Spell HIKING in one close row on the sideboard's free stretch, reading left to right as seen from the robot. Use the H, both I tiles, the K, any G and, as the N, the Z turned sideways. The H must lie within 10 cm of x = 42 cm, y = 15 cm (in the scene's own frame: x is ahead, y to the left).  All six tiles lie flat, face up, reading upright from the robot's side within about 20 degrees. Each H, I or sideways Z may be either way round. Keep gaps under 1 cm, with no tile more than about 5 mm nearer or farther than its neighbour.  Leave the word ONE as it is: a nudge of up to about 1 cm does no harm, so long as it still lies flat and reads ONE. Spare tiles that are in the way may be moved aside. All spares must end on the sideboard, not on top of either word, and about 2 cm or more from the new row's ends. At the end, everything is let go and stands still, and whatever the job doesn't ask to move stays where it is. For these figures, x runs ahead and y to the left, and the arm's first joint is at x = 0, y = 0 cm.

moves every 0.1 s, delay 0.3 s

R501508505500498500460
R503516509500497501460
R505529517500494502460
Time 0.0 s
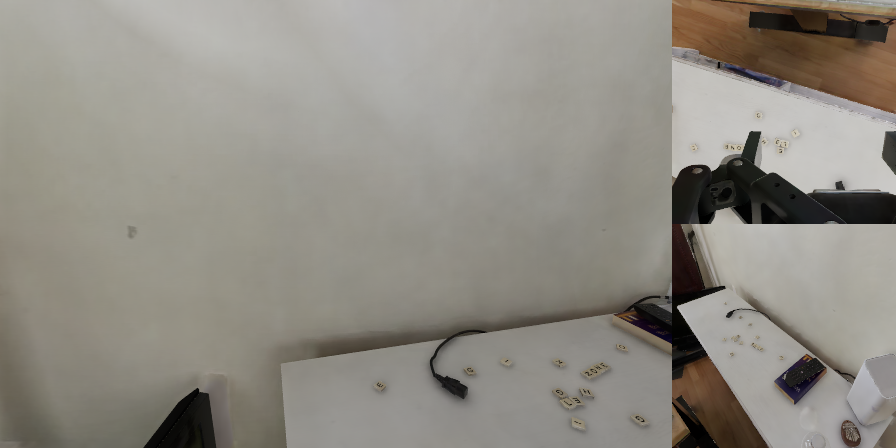C517 R603517320521598497413517453088e655433225

R507538523500493502463
R510540526500492502473
R511542528500492501484
R512542529500492501494
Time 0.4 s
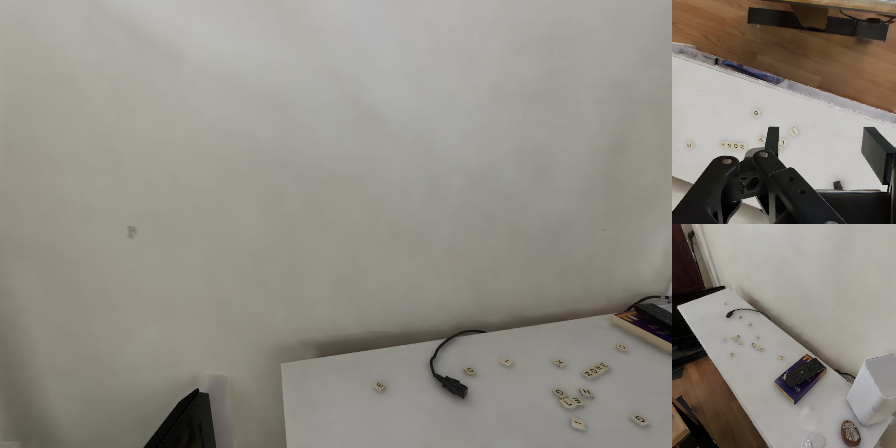C517 R602522322520598498414516451059e655432227

R512543530500492501500
R510534525500494501500
R510535525500494501500
R510536526500494501500
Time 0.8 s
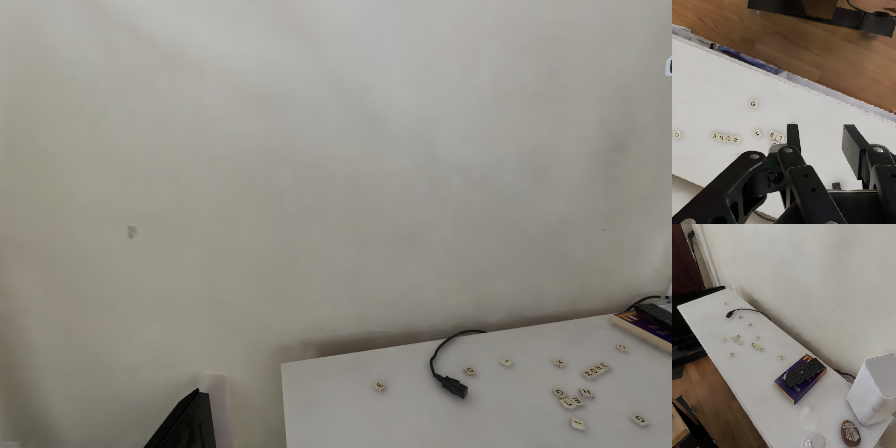C517 R604534328518598499418515445037e652428233

R511540529500493501500
R510534524500494501500
R510536525499494501500
R510537526499493501500
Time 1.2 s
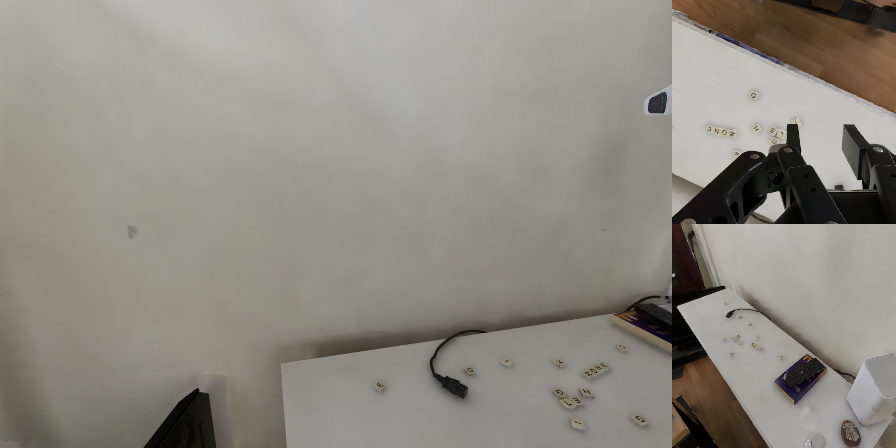C517 R606542334517599500420514441037e648424240

R510541529500492501500
R509535524500494501500
R509537525499494501500
R509538527499493501500
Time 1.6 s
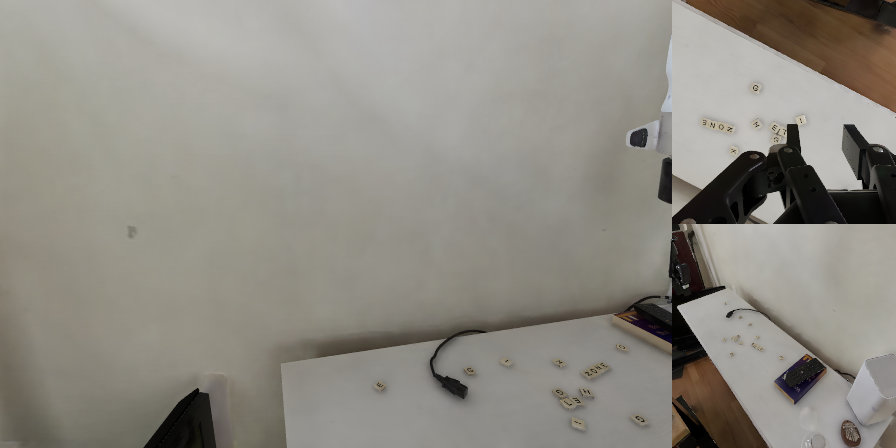C517 R608554340515599501424512437037e642420253

R510541531500492501500
R508534528499494501500
R508537528499494501500
R508539530499493502500
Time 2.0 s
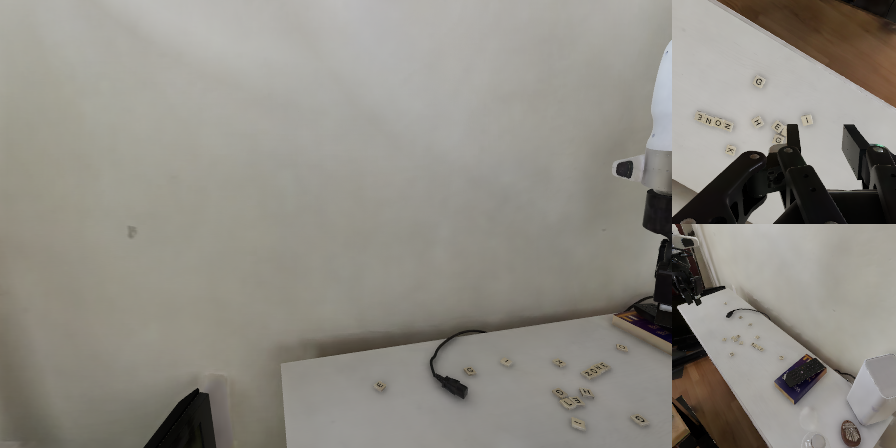C517 R610564345514599502427512432037e637418267

R509543533500493502500
R508536528500494502500
R508539528499494502500
R508540529499493502500
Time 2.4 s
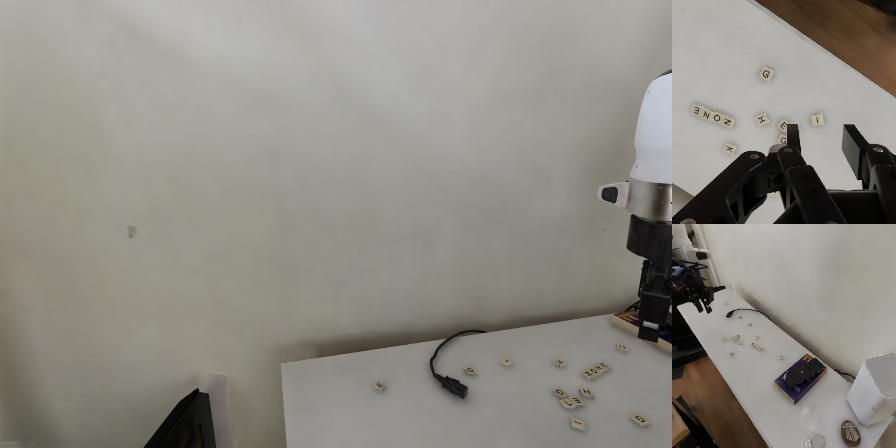C517 R612574351512599502431510428037e633420283

R508543532500492502500
R510546533500491502500
R510549534500490502500
R508537527500492502500
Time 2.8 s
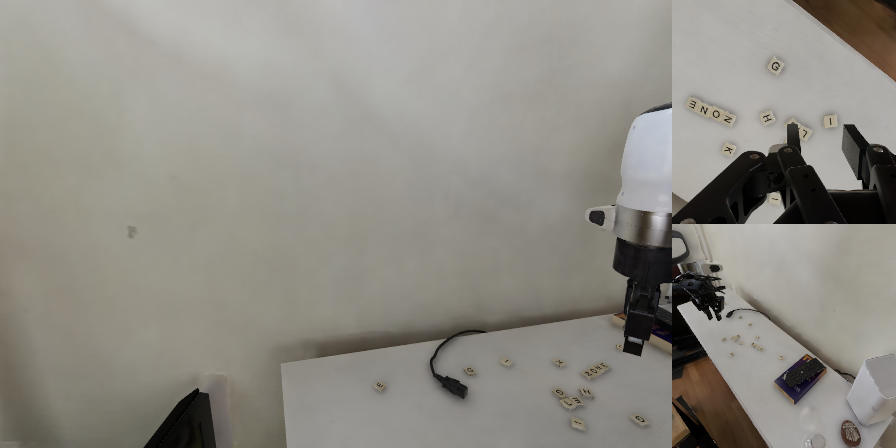C517 R614584357511599502435508425037e631424299

R507533525500491502500
R506530523500490503500
R505520519501491502500
R505519518500491503500
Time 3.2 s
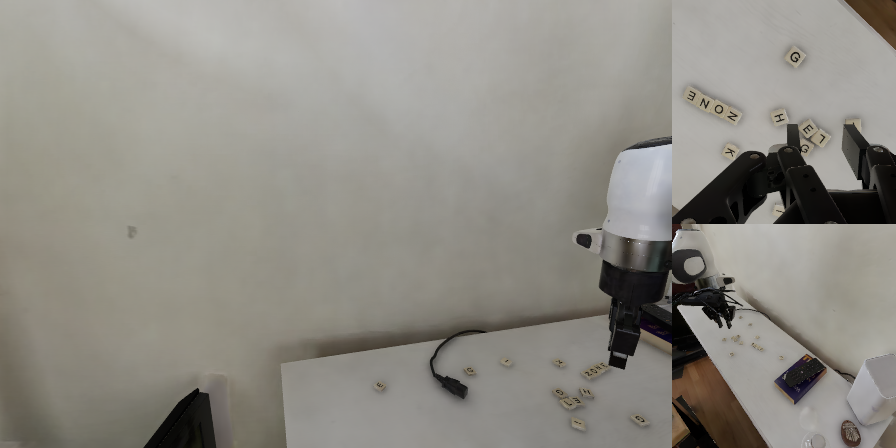C517 R616596364509600502440507420037e629432313

R505518517500490503500
R503513515501492503500
R502512514501491503500
R501512512500490504500
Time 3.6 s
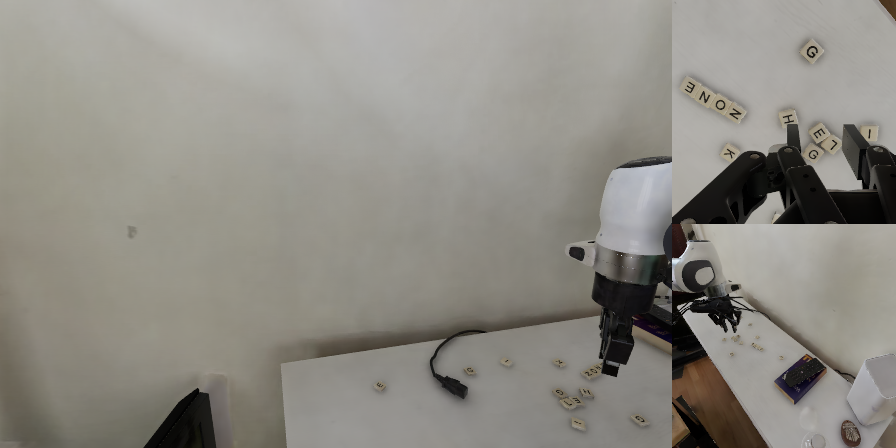C517 R617602367507600501446505416037e630438321

R500509510500492503500
R500508511500491503500
R501508511500490504500
R500506509501492503500
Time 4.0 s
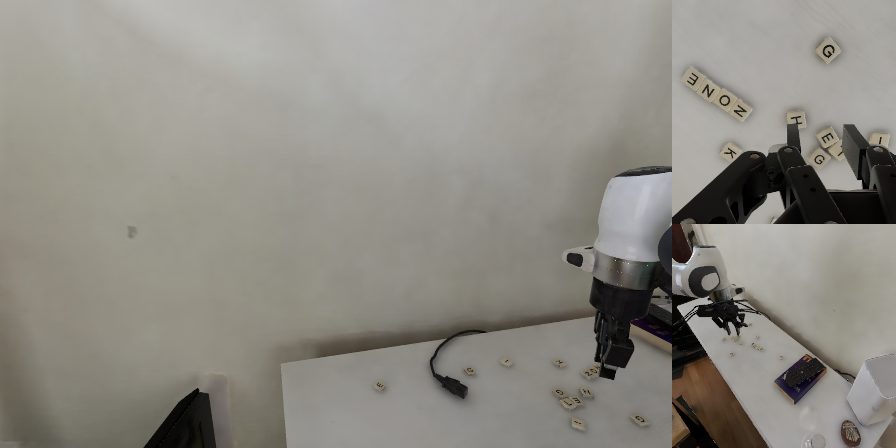C517 R618606370505600501453503412037e631441325

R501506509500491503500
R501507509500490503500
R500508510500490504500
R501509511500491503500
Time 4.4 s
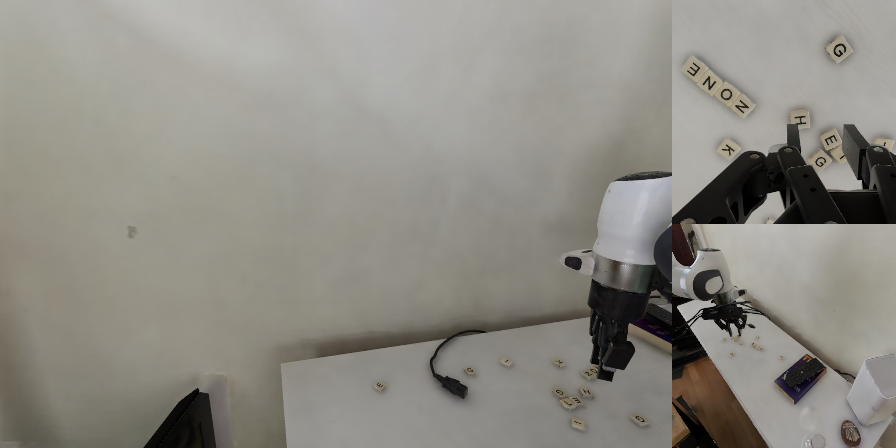C517 R618608371504600500458501409037e634443327

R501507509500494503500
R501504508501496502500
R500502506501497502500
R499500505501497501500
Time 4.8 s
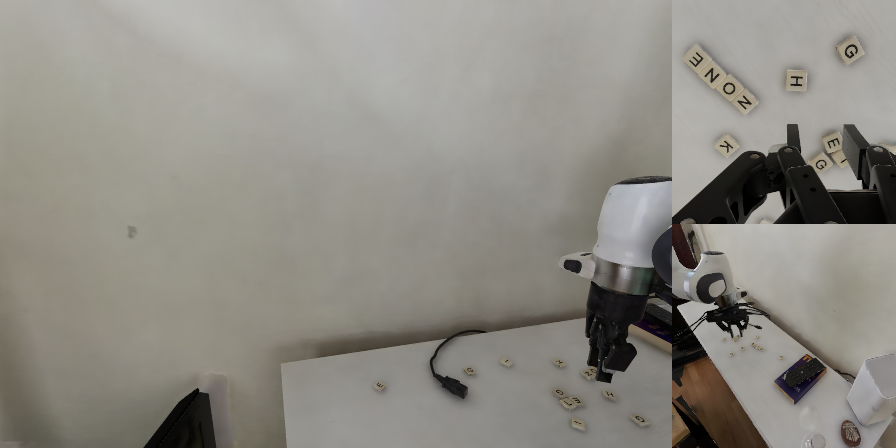C517 R619610372501600499466500406037e636445329

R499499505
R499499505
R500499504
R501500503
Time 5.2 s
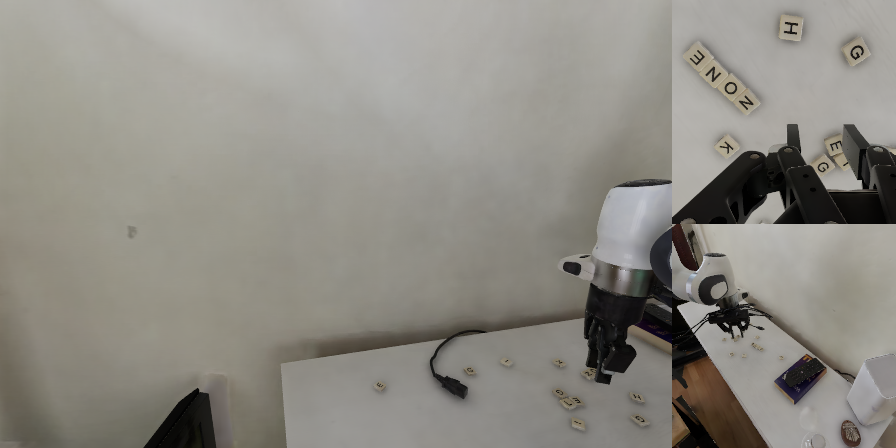C517 R619611373501600499468499405037e637446330

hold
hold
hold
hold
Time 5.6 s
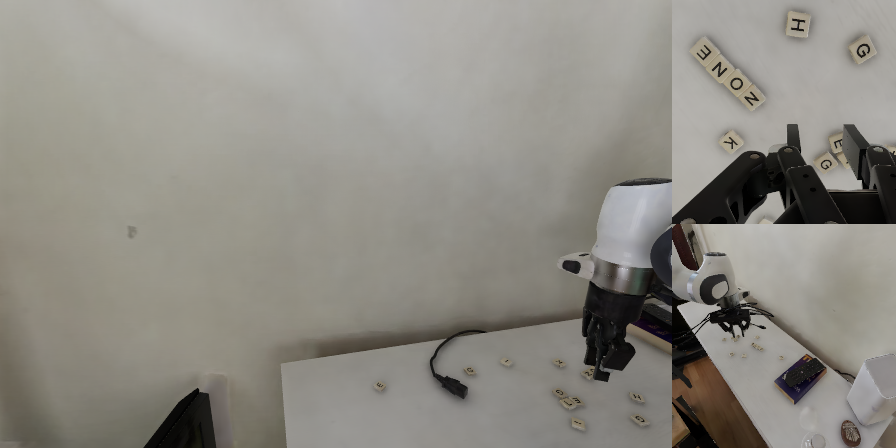C517 R619611374500600500469500405037e638446330

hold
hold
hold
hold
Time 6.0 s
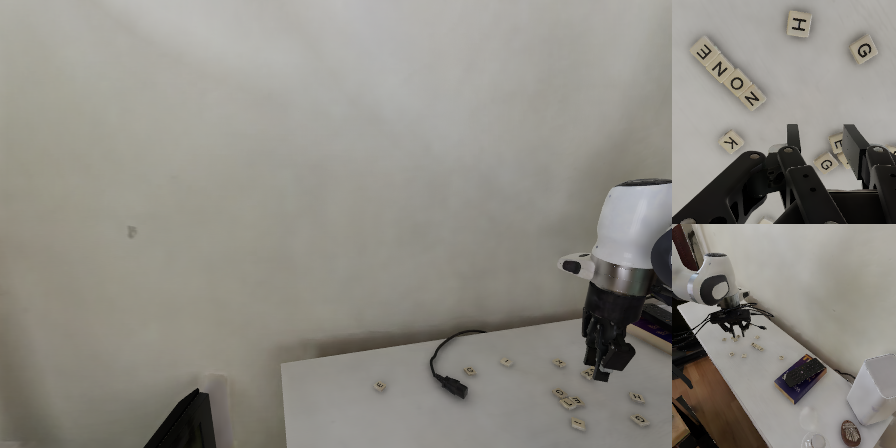C517 R619611374500600500470500405037e639446330

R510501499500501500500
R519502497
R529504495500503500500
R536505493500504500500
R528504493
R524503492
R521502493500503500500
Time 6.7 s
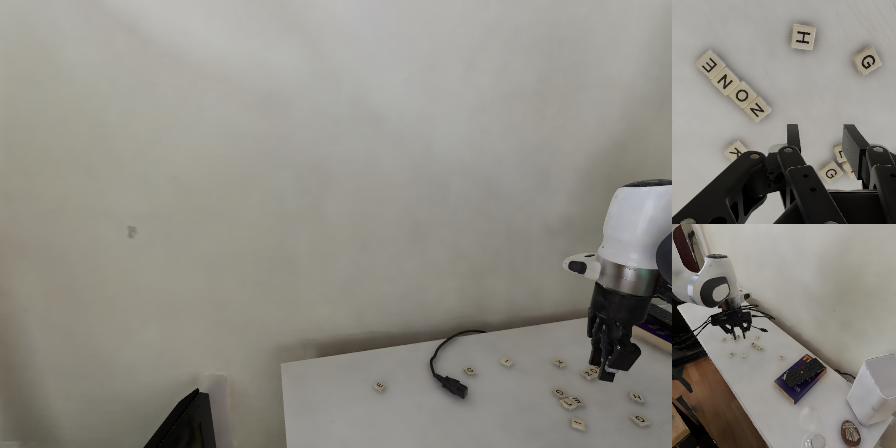C517 R623612374500600500468500405037e640447330

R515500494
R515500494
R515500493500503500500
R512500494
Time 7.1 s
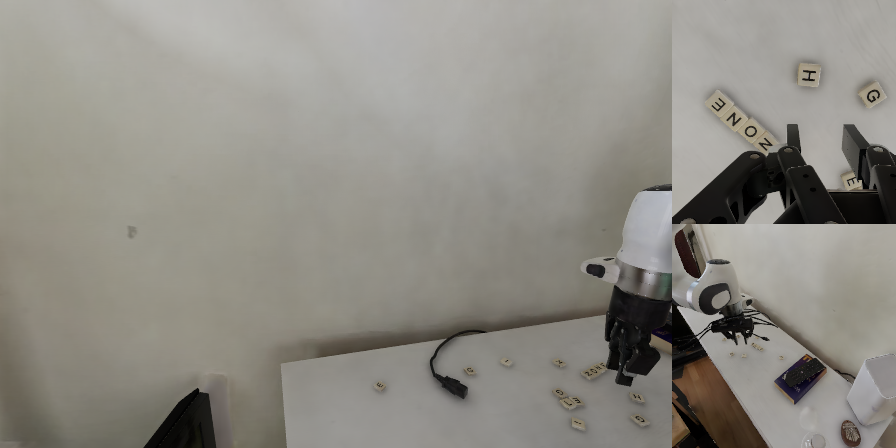C517 R630613373500600500465500406037e644447331

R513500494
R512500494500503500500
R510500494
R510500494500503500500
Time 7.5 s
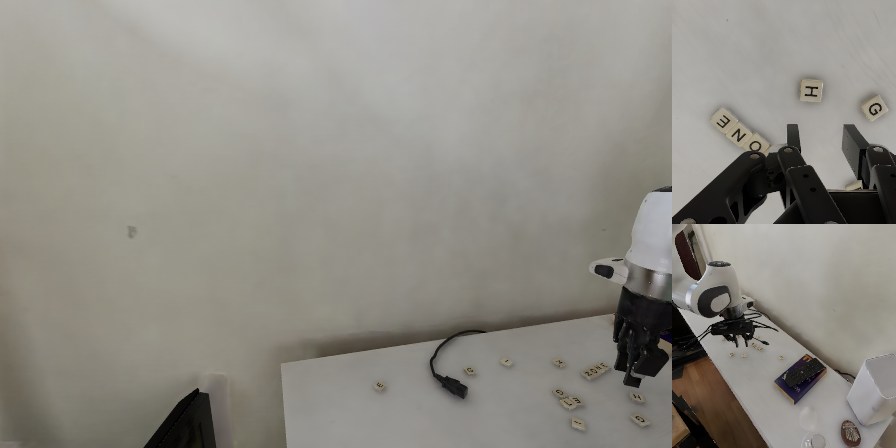C517 R633613373499600500463500407037e645447331

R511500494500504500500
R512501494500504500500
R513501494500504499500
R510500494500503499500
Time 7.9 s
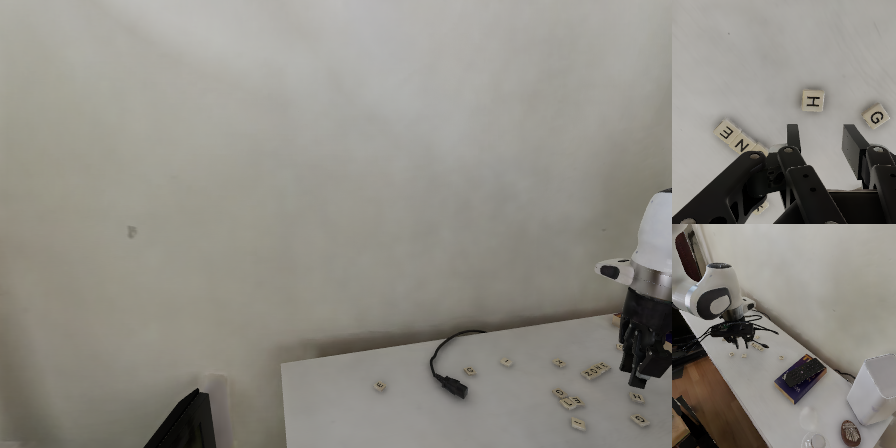C517 R635614372499600500461500408037e647448331

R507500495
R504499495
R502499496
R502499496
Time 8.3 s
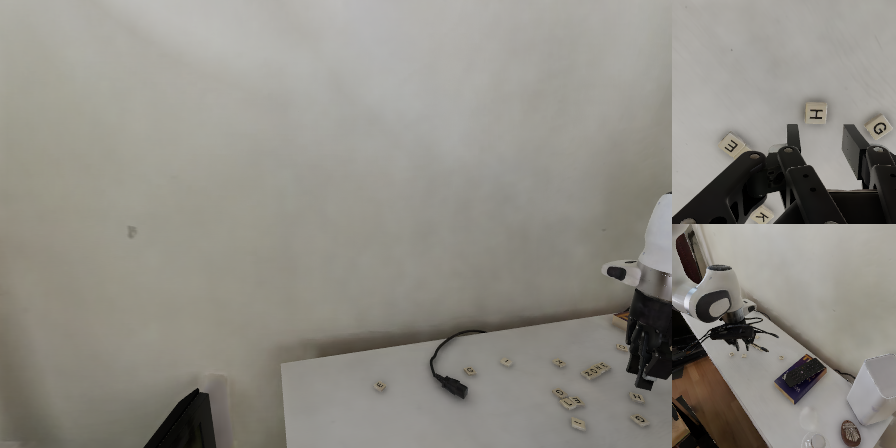C517 R638614372500600500459500409037e648448331

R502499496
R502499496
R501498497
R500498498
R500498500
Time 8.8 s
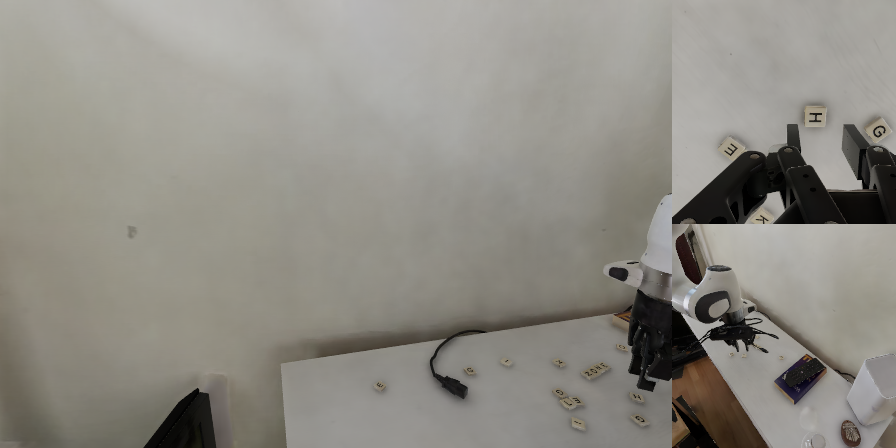C517 R638614372500600500458500409037e647448331

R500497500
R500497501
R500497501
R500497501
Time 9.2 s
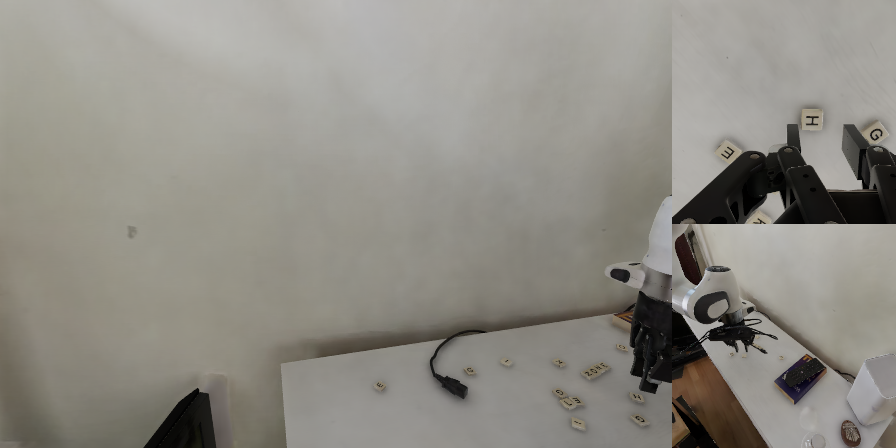C517 R639614371500600500458500409037e647448331

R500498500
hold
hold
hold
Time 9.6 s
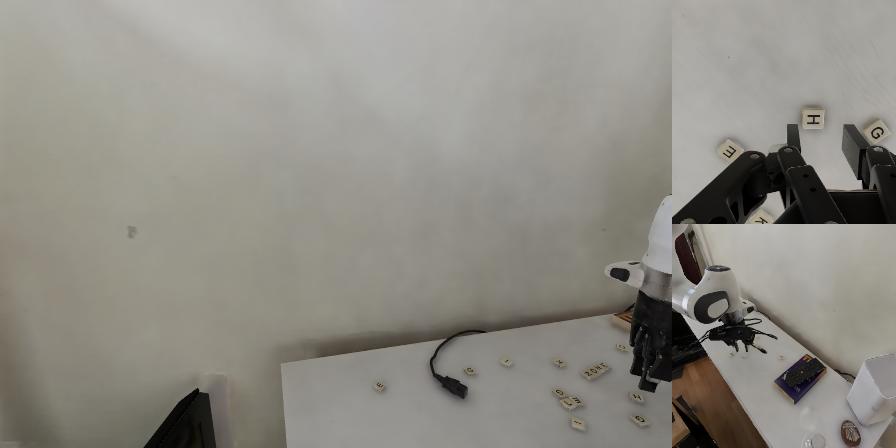C517 R639614371500600500458500409037e647448331

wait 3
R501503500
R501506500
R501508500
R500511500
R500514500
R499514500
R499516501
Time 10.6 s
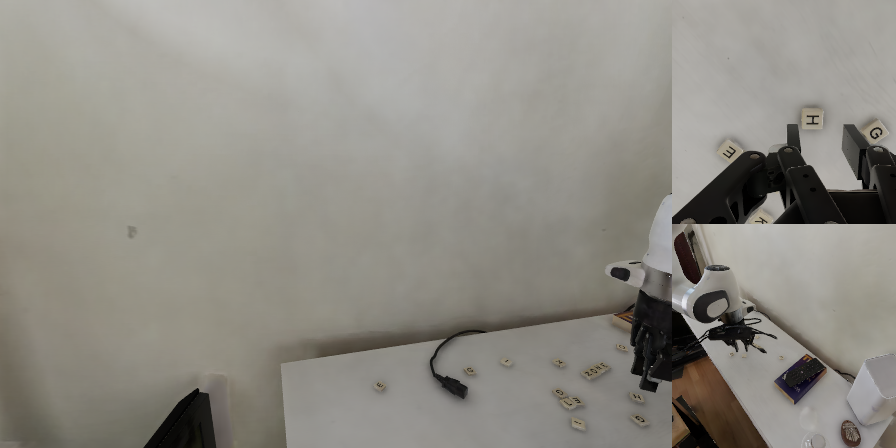C517 R639614371500600500458500409037e646447331

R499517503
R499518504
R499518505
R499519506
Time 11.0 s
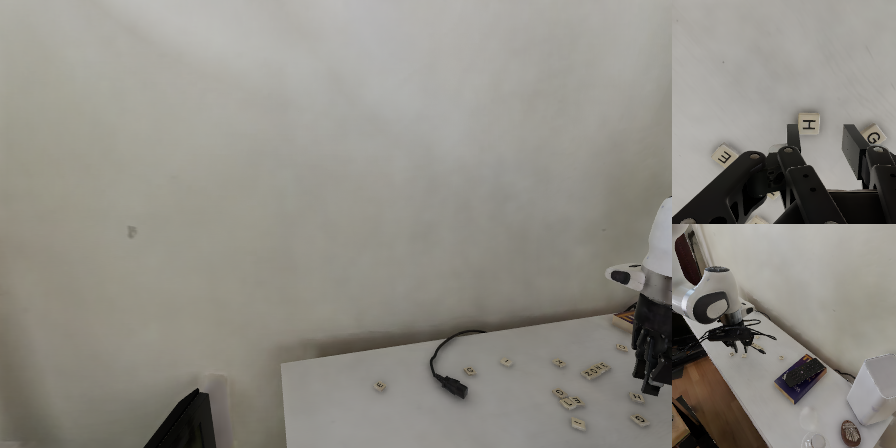C517 R639615370501600499458500409037e645448331

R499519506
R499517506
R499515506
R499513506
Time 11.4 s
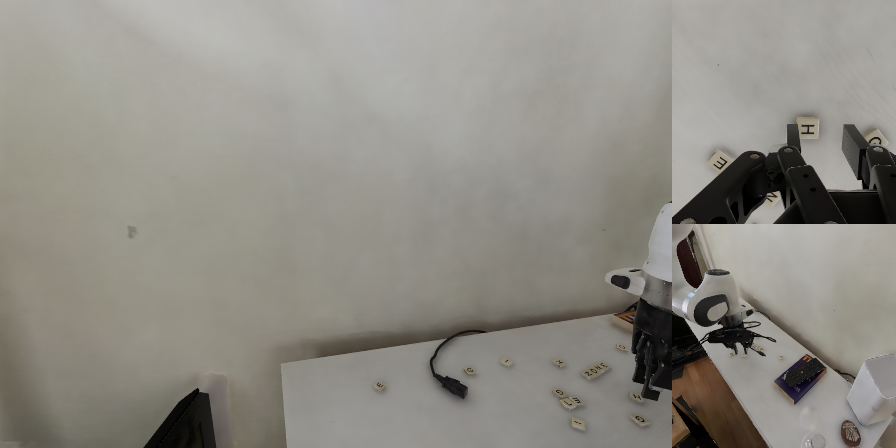C517 R639617369501600499458500409037e645450333

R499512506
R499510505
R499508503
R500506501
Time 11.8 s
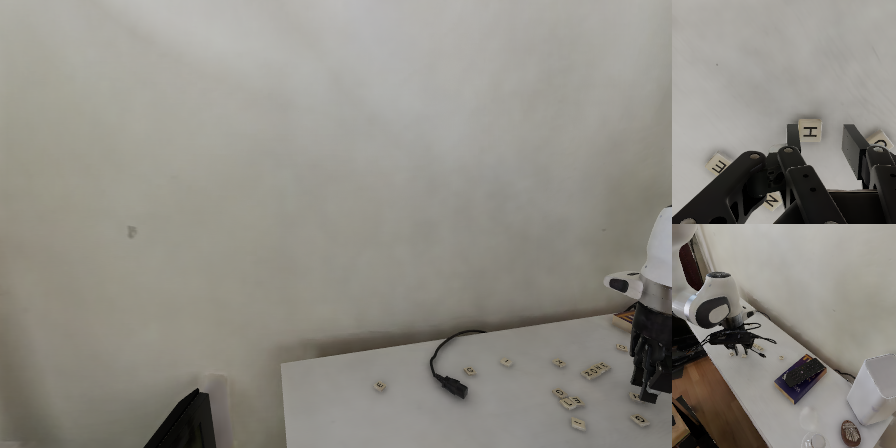C517 R639619370501600499458500409037e644452334

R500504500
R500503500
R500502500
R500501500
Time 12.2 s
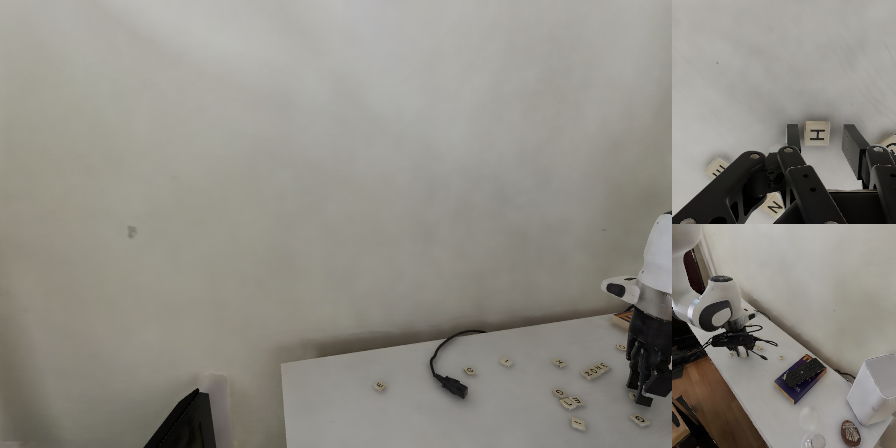C517 R639622371500600500457500410037e644455336

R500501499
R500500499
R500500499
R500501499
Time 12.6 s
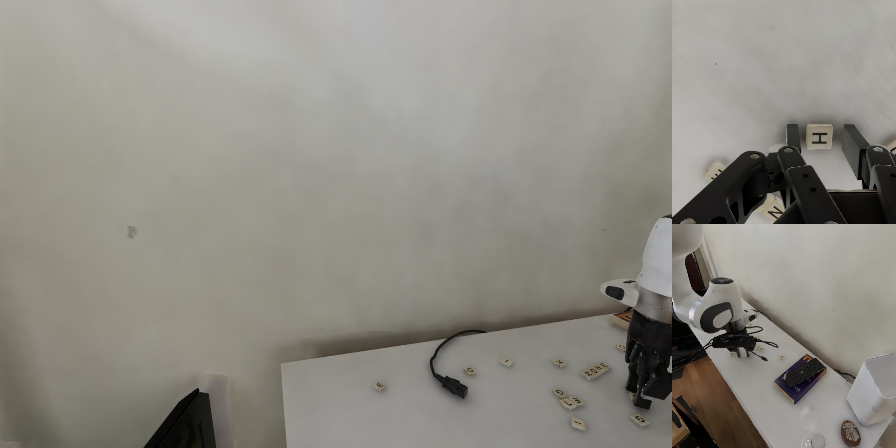C517 R639623371500600500457500409037e644456337

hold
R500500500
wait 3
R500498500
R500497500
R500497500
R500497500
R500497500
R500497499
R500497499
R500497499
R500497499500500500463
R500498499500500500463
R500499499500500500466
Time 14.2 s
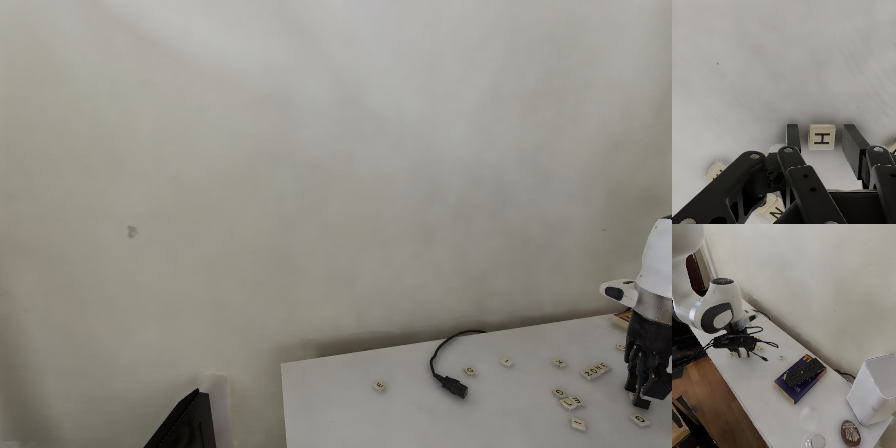C517 R639624371500600500458500409037e644456337

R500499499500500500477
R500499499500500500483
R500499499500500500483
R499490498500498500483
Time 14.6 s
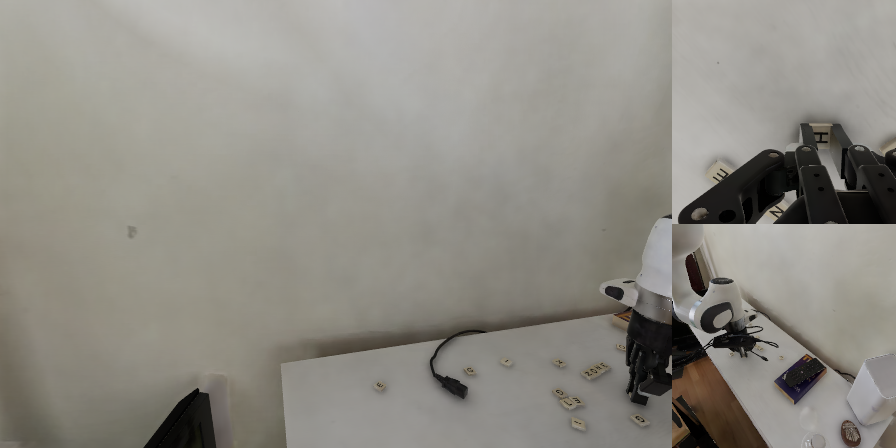C517 R639624371500600500458500409017e644456337

R499480498500495500490
R485474495500492500490
R473470490499489500490
R468471487499488499490
R462478484499488499490
R459484483499488498490
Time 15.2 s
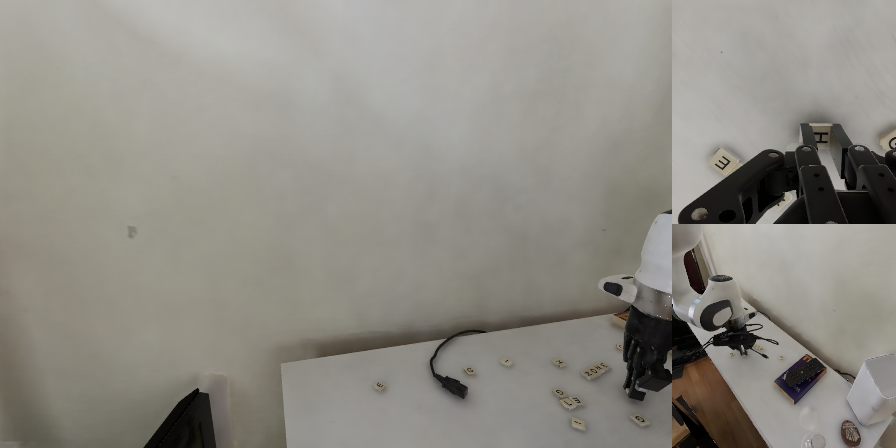C517 R636621372499600501459501409017e643454336

R455490482498488498490
R464494485499491498490
R465495486499492498490
R464495487499492498490
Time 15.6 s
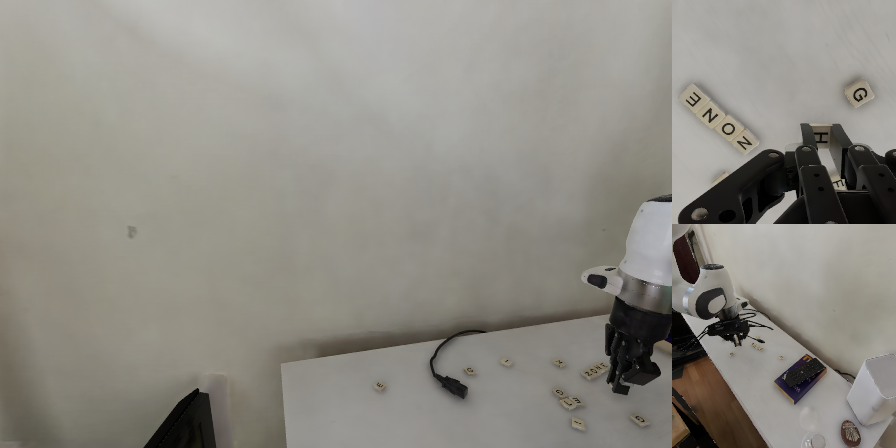C517 R626616370498600501468501405017e639449333

R461495487500492498490
R468495488500493498490
R466495488500493498490
R465495489500492498490
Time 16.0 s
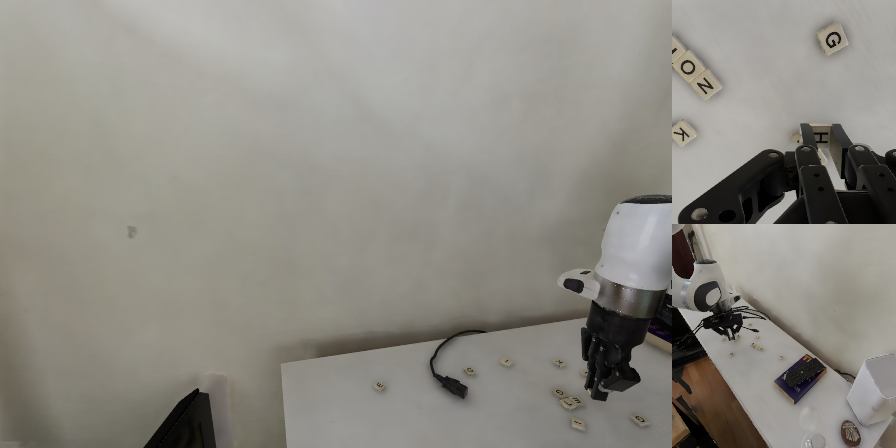C517 R612616366498600500477500403017e630449332

R461495489500491498490
R467495491500493497490
R464495492500493497490
R462496492500492497490
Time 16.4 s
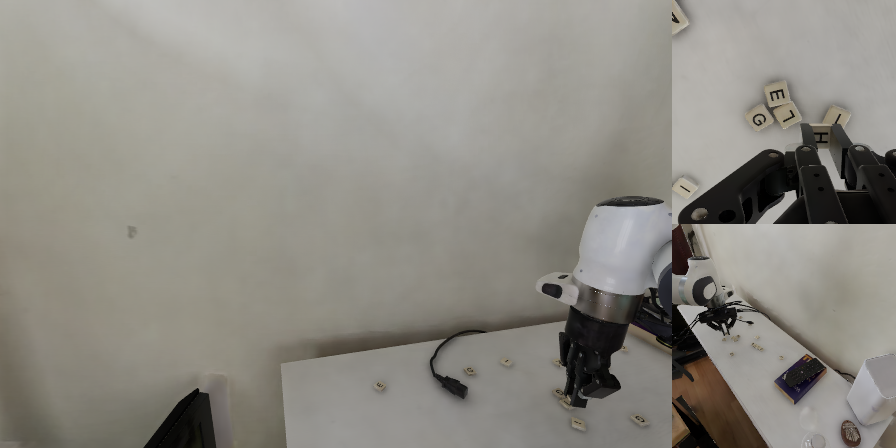C517 R600616362498600500485500401017e623449330

R458496492500491498490
R467497494500493498490
R466498493500492498490
R464498493500491498490
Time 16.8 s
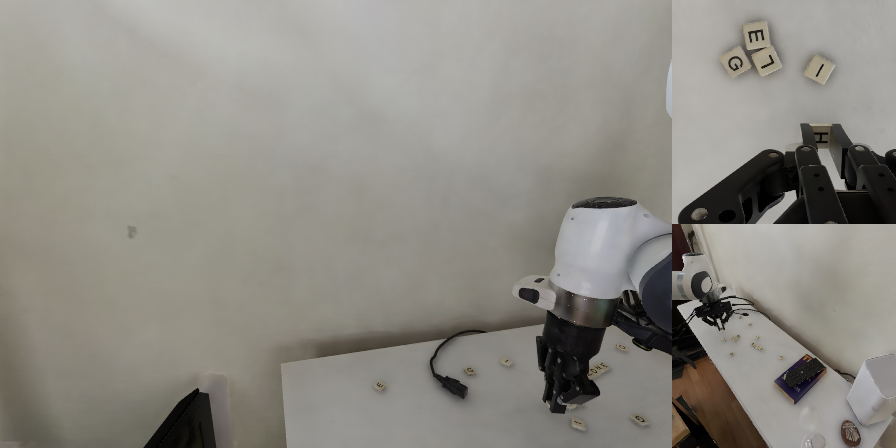C517 R589615359498600500493500400017e617449328

R470499494500492498490
R469500494500490498490
R470502494500489498490
R471505494500487498490
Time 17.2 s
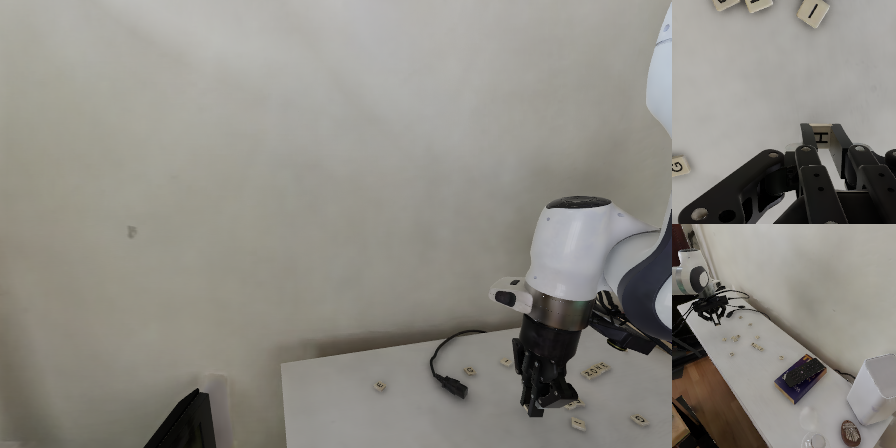C517 R578614356498600500501500400017e612449327

R473507495500484498490
R479511496500483498490
R483513498500482498490
R489515499499482498490
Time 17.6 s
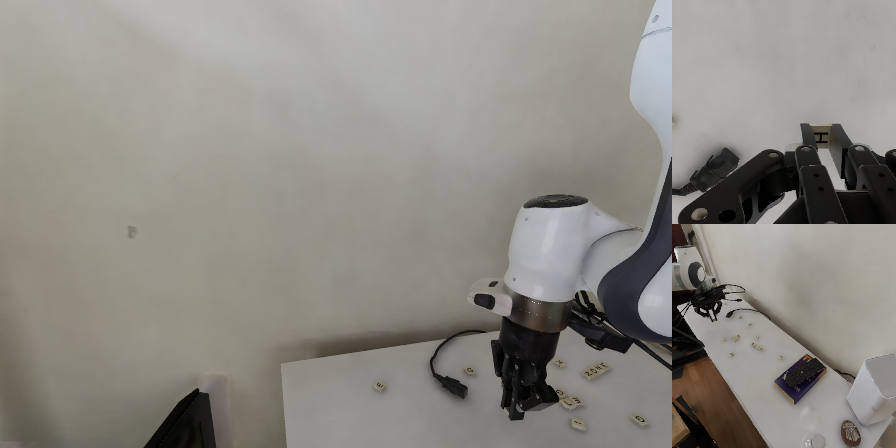C517 R569613354498600500509500400017e609449325

R491515500499482498490
R494515501499484499490
R495515501500486499490
R497515501500489499490
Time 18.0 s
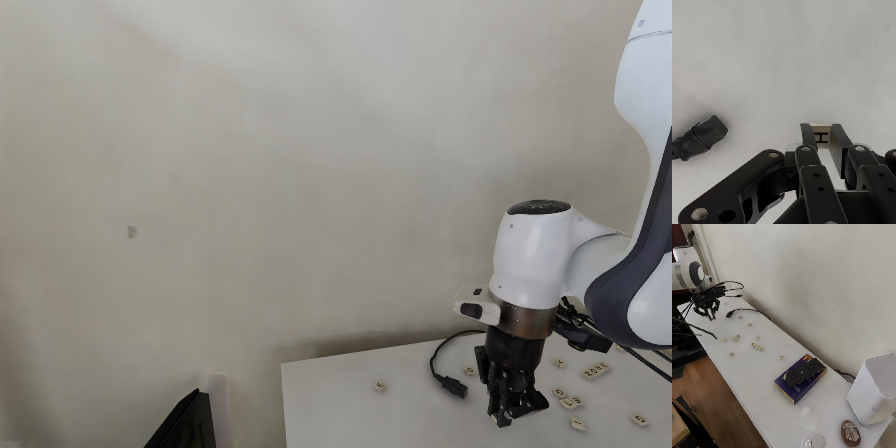C517 R564615352499600500524500403017e606451326

R498516501500492499490
R499513502500494499490
R499510502500495499490
R499508503500496500490
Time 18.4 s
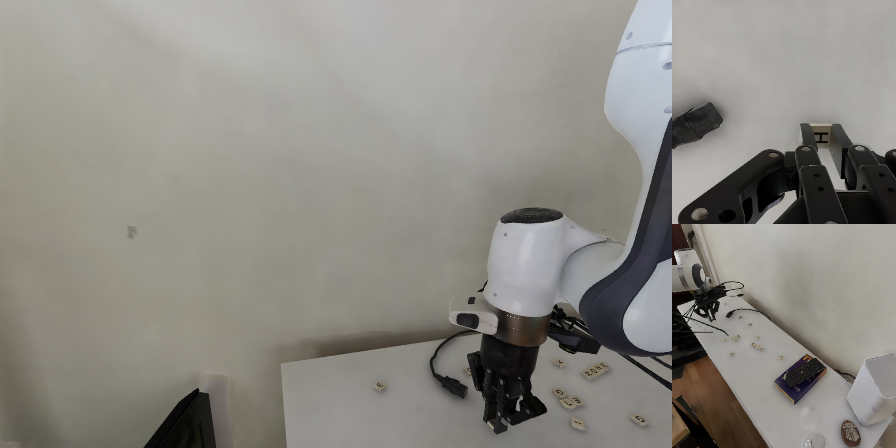C517 R563618352499600500533500406017e605453327

R499506503501496500490
R500506502501496500490
R500506502501496500490
R499507502500497500490
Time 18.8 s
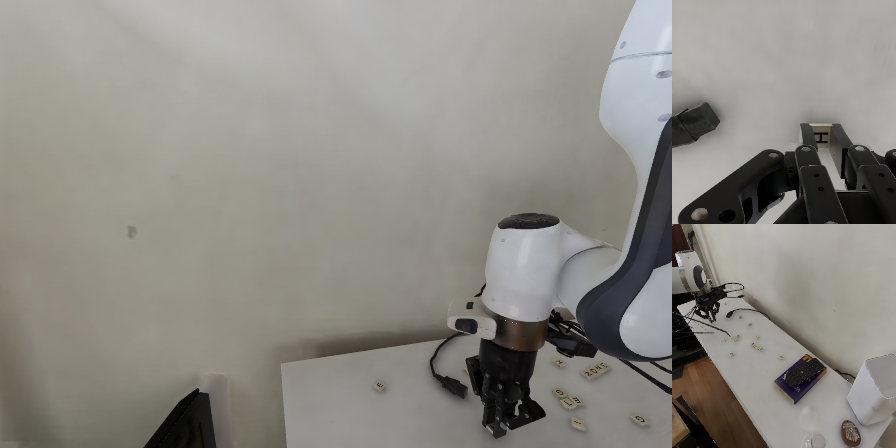C517 R563620352500600499534499406017e605455328

R498507501
R498507501
R499506500
R499505500
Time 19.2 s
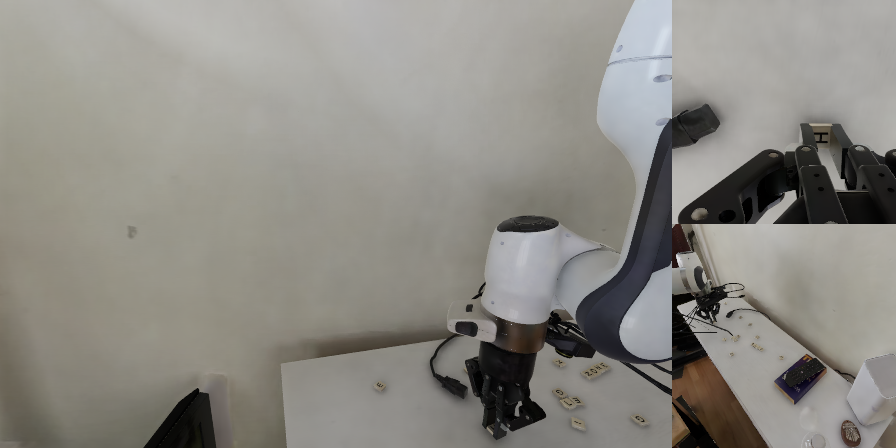C517 R563621352500600499536499407017e604456328

R499504501
R499503501
R499503501
R499502500
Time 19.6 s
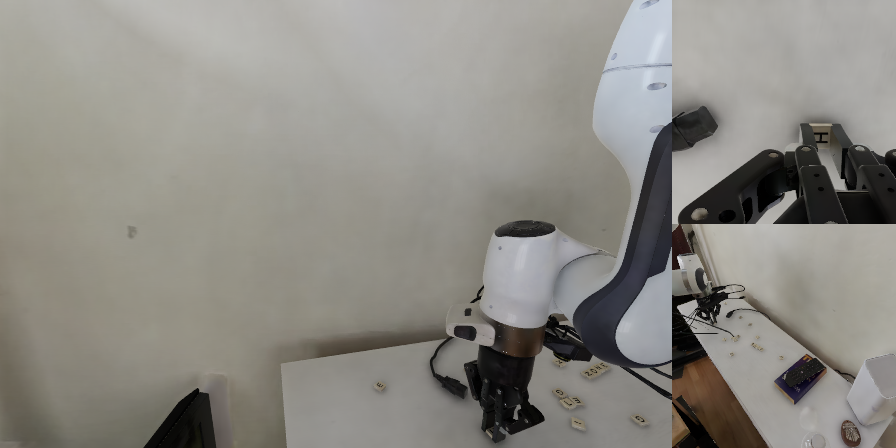C517 R563623352500600499537499407017e603457329

R499501500
hold
hold
hold
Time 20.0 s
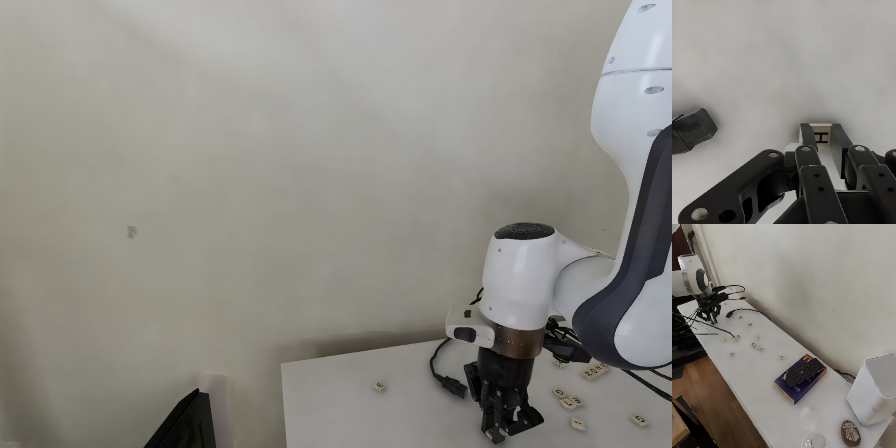C517 R563623353500600499537499407017e603458329

hold
hold
hold
hold
R500500500500500500520
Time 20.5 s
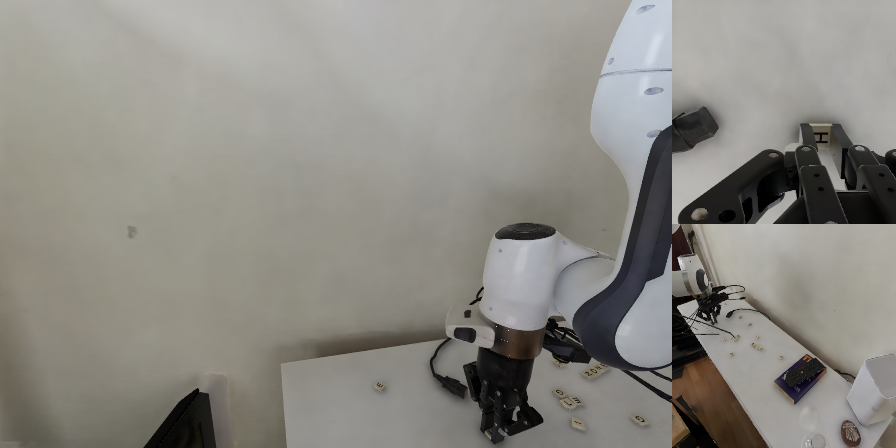C517 R563623353500600499537499407017e603458329

R500500500500500500520
R500499500500500500520
R500498500500500500511
R501489500
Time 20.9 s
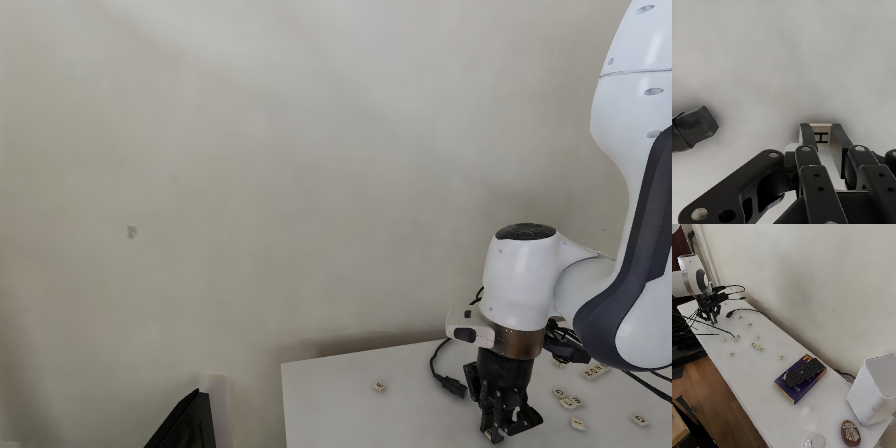C517 R563623353500600499537500407022e603458329

R501480500
R513473506
R526468511
R533469512
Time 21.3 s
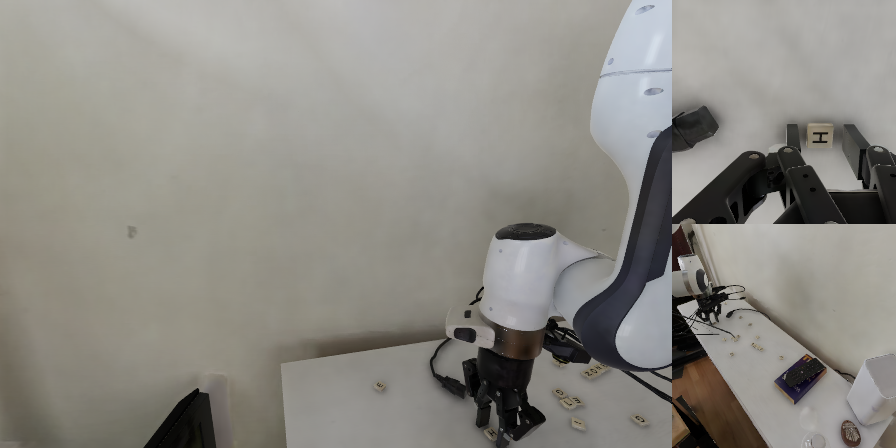C517 R563623353500600500537500407037e603458329

R543475513
R546482513
R548487513
R536490508
